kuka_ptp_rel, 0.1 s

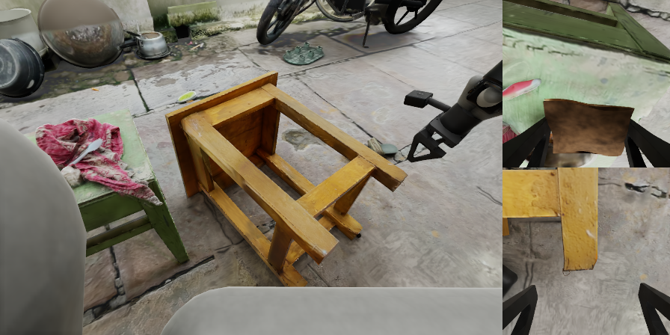R joints -28 69 -17 -114 17 68 -59, 511 -349 445, 19 18 -97, 65 -76 -1, 85. L joints -65 97 -67 -82 -51 -58 -28, 322 560 497, 14 13 -98, -67 74 1, 60. Torso joints 120. Base. Camera 64 60 845, 69 0 -72, 0 -100 0

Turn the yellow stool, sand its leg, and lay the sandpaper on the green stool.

R: GRIP(86.7)
L: PTP_REL {A1 0.82, A2 -0.18, A3 -0.38, A4 0.04, A5 -0.67, A6 1.19, A7 1.02}
L: GRIP(45.4)
